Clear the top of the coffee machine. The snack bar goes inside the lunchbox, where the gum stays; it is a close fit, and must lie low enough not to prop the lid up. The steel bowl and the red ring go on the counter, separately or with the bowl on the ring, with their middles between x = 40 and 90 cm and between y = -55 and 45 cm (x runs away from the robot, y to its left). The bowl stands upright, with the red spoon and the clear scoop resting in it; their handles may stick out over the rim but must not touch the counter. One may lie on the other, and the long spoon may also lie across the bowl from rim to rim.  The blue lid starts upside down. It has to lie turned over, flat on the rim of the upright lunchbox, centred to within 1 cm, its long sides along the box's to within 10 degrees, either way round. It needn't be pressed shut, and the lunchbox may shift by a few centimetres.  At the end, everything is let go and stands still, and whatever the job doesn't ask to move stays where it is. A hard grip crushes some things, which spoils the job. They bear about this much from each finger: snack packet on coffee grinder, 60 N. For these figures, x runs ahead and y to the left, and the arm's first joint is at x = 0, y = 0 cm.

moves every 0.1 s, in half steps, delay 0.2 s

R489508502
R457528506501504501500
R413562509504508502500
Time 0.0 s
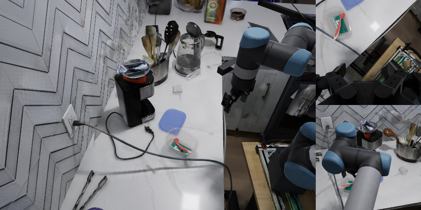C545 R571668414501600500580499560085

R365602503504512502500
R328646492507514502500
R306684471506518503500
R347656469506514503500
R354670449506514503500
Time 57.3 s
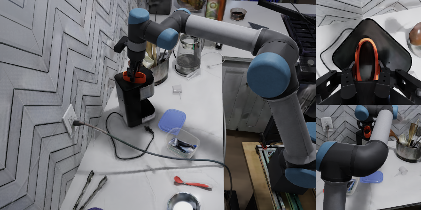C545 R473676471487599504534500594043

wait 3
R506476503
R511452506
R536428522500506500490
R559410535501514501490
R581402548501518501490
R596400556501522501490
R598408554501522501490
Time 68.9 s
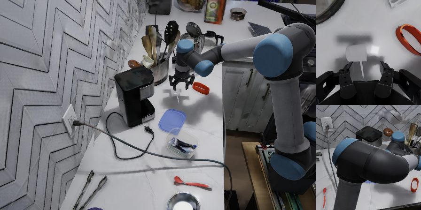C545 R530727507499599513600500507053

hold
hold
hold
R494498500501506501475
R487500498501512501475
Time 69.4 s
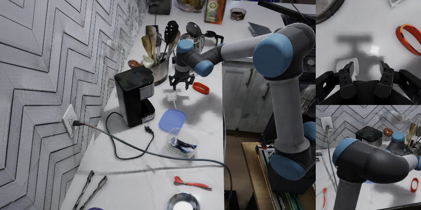C545 R530727507499599513600500507053

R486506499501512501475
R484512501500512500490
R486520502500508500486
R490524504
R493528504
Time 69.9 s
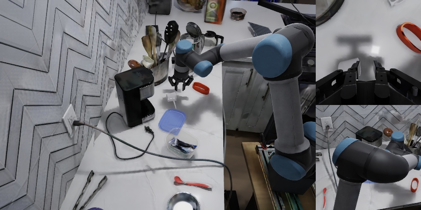C545 R529727507500599514600500503028

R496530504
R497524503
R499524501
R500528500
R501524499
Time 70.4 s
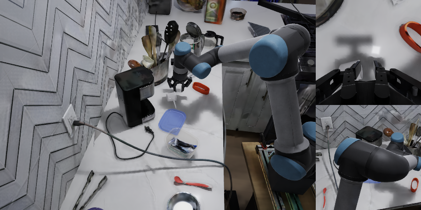C545 R528730508500599514600500501028

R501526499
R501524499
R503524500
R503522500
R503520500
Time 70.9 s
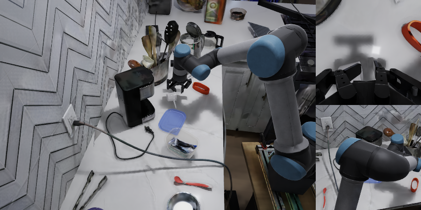C545 R527733508500599514600500501028

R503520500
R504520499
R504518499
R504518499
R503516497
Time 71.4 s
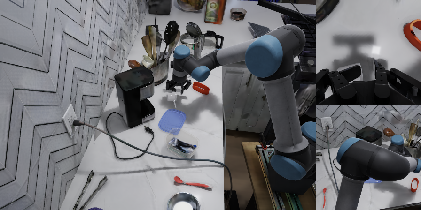C545 R527735508500599514600500501028

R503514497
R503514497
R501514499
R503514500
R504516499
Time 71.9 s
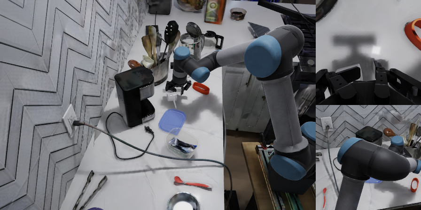C545 R527736508500599514600500501028

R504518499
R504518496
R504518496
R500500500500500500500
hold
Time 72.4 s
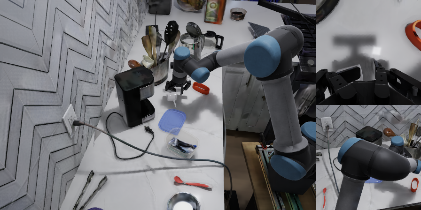C545 R527737509499599515600501501028

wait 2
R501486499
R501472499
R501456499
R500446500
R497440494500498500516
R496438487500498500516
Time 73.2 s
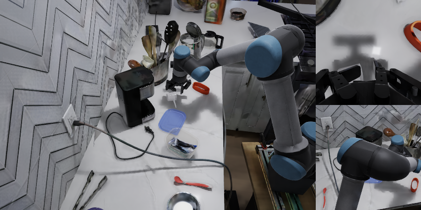C545 R527734509499599515600501501028

R493452477500494500516
R490466466500492500516
R488478460500490500506
R488488457500488500500
R489494456500488500500
